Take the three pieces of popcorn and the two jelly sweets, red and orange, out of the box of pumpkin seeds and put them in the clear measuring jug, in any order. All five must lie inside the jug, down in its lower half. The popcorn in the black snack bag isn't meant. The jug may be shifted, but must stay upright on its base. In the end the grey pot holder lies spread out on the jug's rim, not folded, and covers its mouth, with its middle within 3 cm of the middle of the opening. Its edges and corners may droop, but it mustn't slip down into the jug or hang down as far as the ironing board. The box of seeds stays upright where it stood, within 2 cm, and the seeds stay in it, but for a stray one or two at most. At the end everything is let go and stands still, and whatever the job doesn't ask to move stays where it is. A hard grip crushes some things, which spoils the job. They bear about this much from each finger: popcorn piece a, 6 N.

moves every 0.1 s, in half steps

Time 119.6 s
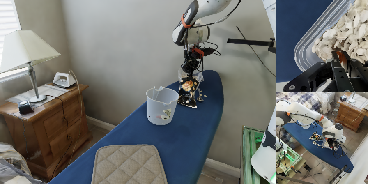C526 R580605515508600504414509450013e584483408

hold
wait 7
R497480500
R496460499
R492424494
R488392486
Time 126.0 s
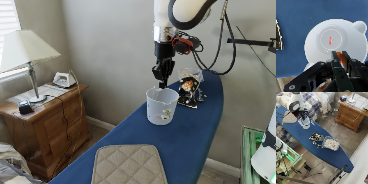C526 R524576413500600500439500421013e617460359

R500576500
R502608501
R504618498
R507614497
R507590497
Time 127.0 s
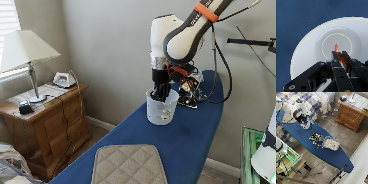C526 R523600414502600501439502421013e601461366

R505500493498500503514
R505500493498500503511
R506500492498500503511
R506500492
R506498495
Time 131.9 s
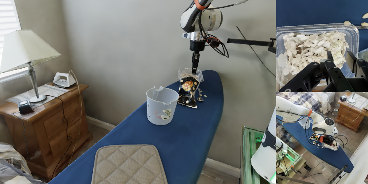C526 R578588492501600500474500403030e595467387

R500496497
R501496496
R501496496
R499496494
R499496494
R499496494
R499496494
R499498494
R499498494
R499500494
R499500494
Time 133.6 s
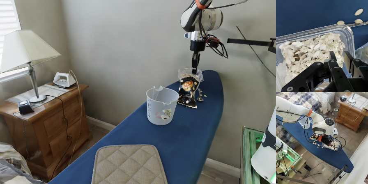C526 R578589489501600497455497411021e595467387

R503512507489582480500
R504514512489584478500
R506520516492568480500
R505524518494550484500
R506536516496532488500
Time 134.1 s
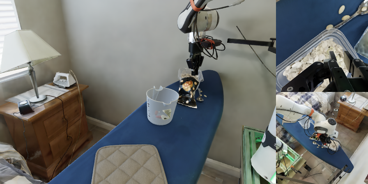C526 R578591487505599490424497435021e591469389

R507544515498520489500
R507542515500512490500
R506540516501510491500
R503536520503508492500
R503534517502506494500
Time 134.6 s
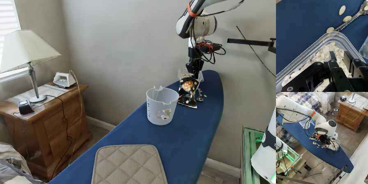C526 R579597487506599488421498439021e587471392

R502534514502506494500
R504536512501506496500
R502530511501504496500
R502526511501504496500
R502520511
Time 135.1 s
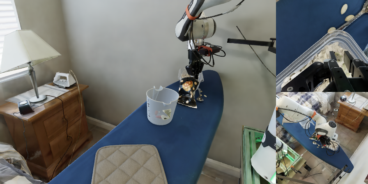C526 R580600487507599488420498440021e586473393

R499516512
R499514512502502497492
R499514512502502497492
R499512512502502497493
R500508510
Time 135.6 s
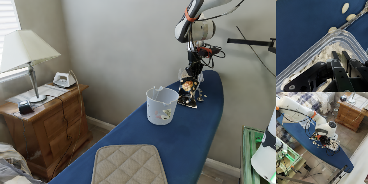C526 R580602488508599488420499440013e585473394

R500502510
R499498509
R498496506
R499496504
hold
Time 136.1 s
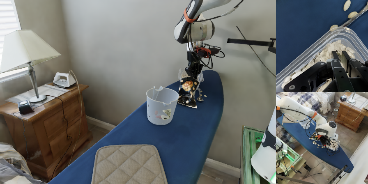C526 R579602489508599489420500441013e584474394

hold
hold
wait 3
R501500498498500499505
R501500498498500499505
R501500498498500499505
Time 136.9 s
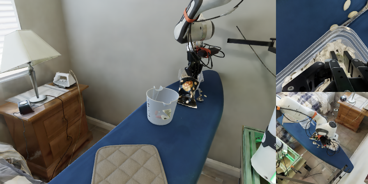C526 R579602489508599489419500441018e584474394

hold
hold
R502498497
hold
hold
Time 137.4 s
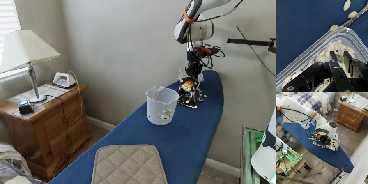C526 R580602489509599489419500441019e584474394

hold
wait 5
R500498500500500500494
R500498500500500500494
R500498500500500500495
hold
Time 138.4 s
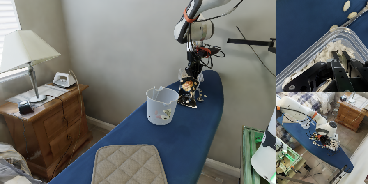C526 R580602489509599489419500441013e584474394

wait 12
R498484503
R497468505
R491440509
R489420512
R488422511
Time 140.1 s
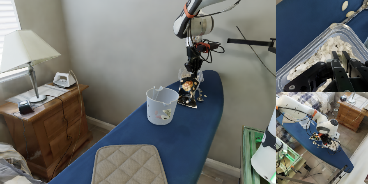C526 R579595491509599488419501441013e585473393

R490434508
R494460501
R497482498
R500496497
hold
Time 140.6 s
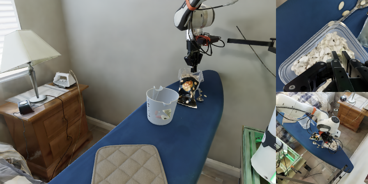C526 R578588491508599488419500441013e587471391

hold
R492484487
R485466477
R460446445502498501500
R442430415502496504500
R422438379504490508500
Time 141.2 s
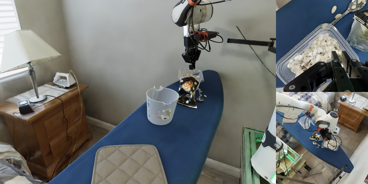C526 R573581486512599489420503440013e591468386

R408454349504486512500
R402474333504484515500
R398490325506482516500
R397496327508482516500
R397500330508482516500
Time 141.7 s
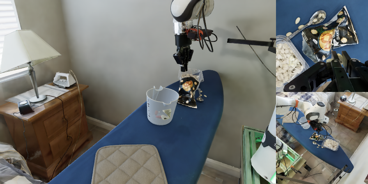C526 R554576459510599492426502433013e607461373

R398500333508482516500
R400498336508482516500
R402498340510482514500
R403498343510482514500
R409500355510484514500
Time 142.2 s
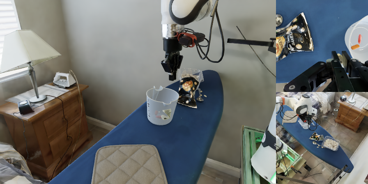C526 R535575430505600496434501425013e617460365

R418500366508486513500
R438502397508488510500
R455502424504492508500
R474502457501496508500
R486502478501498508500
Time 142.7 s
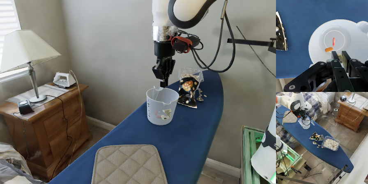C526 R525575414503600500438502421013e619460363

R492504490500498507500
R494504491500500507500
R495504489500500507500
R495504489500500507500
R497504490
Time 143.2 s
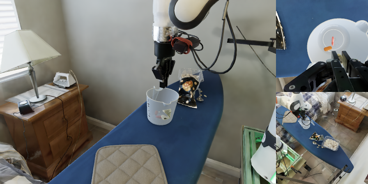C526 R524576413501600501439501421013e620460362

R499502492
R497500493
hold
hold
hold
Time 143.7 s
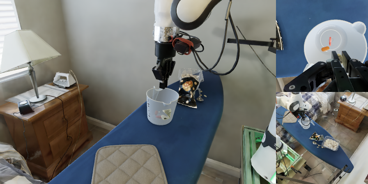C526 R524575412499600500439500421013e621460362

R501500506
R500500503
R500500503
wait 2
R499520502
R499540502
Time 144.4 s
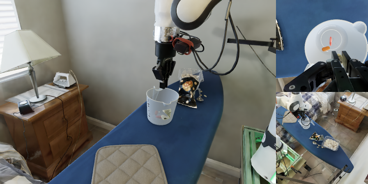C526 R524576412499600500438500421013e620460362

R499576502
R498608503
R499616504
R500614507
R500592510
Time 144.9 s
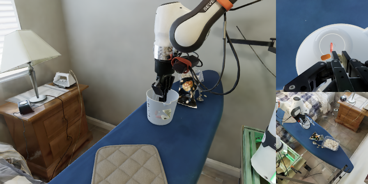C526 R524591411499600500437499422013e612460364

R499574512
R499546512
R499524509
R500510507
R498504506
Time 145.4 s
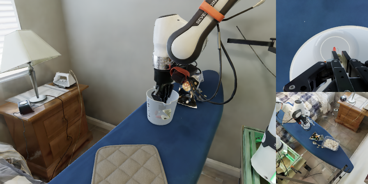C526 R524600412500600500437500422013e604461366

R498502506500494500517
R498502506500494500517
R499502504500496500515
R498502503498498499505
R496502499
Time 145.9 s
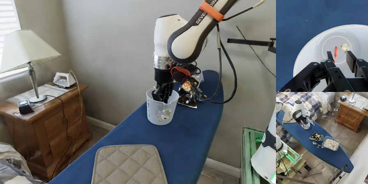C526 R524600413500600500438500421030e604461367

R496502499
R496500499
R496500502
hold
hold
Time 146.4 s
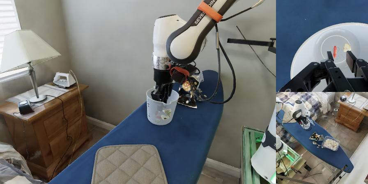C526 R524600413500600500439500421030e603461367

hold
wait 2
R502498497
R502498497
hold
R501478498
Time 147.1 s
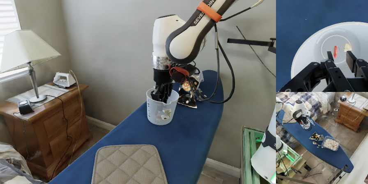C526 R524600413500600500439500421030e603461367

R501460498
R501418498
R501380498
R515358518503502502500
R530348538505506503500
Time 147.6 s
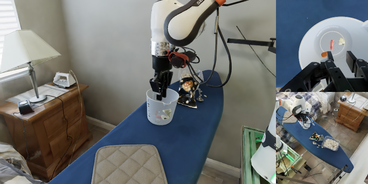C526 R523585413501600497439498421030e611460365

R557394582506516502500
R580442620507524500500
R596486646507528500500
R600510656507528497500
R597516657505528496500
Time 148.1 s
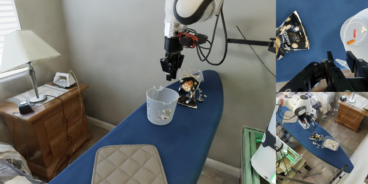C526 R537575434498600497427497432030e620460364

R590518661506526495500
R585518665508526496500
R581520667508526496500
R579524666505528496500
R579526666505528496500
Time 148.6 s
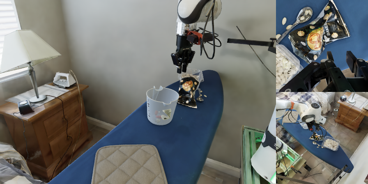C526 R554577461498600498416497446030e612461371

R578534667505528496500
R579544669505526496500
R573554654505518493500
R566562642505510493500
R549560611505504493500
